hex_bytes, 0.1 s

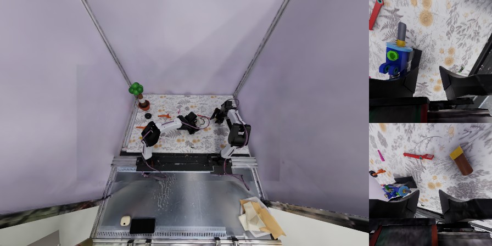R 274 869 534, -33 87 37, 84 45 -30, 60. L 77 892 442, 53 84 16, 28 0 -96, 60. Camera 972, 0 87 50, 100 0 0

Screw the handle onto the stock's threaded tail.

81B8447F780D859738520800800800800800800506
